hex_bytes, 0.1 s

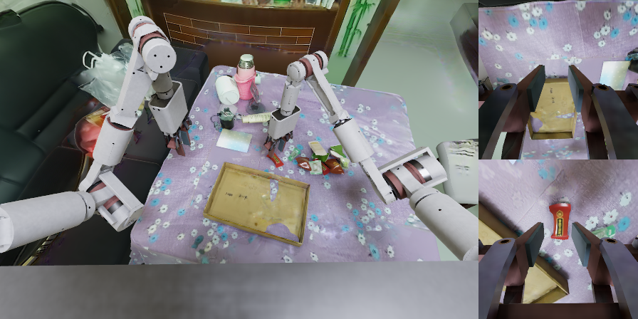R 138 651 461, 0 100 -1, 83 0 56, 36. L -149 518 379, 1 100 1, 28 -1 96, 30. Base. Head 0 57. Camera 716, 1 84 55, 100 -1 0

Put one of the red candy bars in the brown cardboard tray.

80B8008E880180B7F28448008008008008008009C5800800800800800
